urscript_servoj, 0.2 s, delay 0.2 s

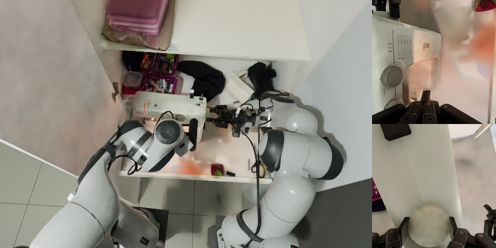R joints -12 30 1 -121 80 86 46, 521 -44 201, -1 100 -2, -95 -1 30, 62. L joints -26 -43 5 -163 19 138 53, 373 104 276, 37 1 -93, -93 -2 -37, 0. Camera 7 35 1168, 42 2 -91, 9 -100 2
servoj([-0.2029, 0.5166, 0.0222, -2.1094, 1.3941, 1.4940, 0.8062]) # right
rq_move(78) # right
servoj([-0.4624, -0.7556, 0.0787, -2.8460, 0.3327, 2.4122, 0.9264]) # left
rq_move(254) # left

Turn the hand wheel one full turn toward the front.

servoj([-0.2236, 0.5111, 0.0435, -2.1234, 1.3969, 1.4868, 0.0661]) # right
rq_move(112) # right
servoj([-0.5496, -0.6380, 0.1547, -2.8359, 0.4169, 2.4888, 1.2333]) # left
